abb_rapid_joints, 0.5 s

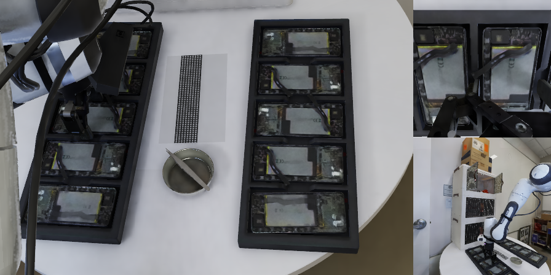R joints 1 54 12 -105 -22 156 -59, 580 151 20, -1 0 -100, -100 3 1, 82. Camera 0 -207 864, 53 14 -83, 8 -99 -12
MoveAbsJ [1.3,53.7,11.8,-105.4,-22.2,155.6,-59.0], vmax, fine, tool0;
g_MoveTo 82.0;

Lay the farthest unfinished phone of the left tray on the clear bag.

MoveAbsJ [-0.1,50.8,13.3,-104.7,-21.0,151.8,-60.5], vmax, fine, tool0;
g_MoveTo 81.2;
